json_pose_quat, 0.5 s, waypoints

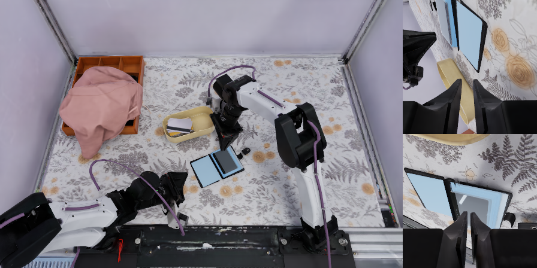R 307 -46 48, -16 30 -94, 37 -86 -34, 5. L 187 81 54, 39 -77 -51, -24 45 -86, 15. Camera -173 8 964, 50 2 -87, 1 -100 -2
{"right": {"position": [0.307, -0.046, 0.048], "rotation": [0.166, -0.964, -0.200, 0.050], "gripper": 0.005}, "left": {"position": [0.187, 0.081, 0.054], "rotation": [0.111, -0.206, 0.845, -0.481], "gripper": 0.015}}

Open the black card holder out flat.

{"right": {"position": [0.313, -0.068, 0.045], "rotation": [0.165, -0.964, -0.202, 0.044]}, "left": {"gripper": 0.014}}
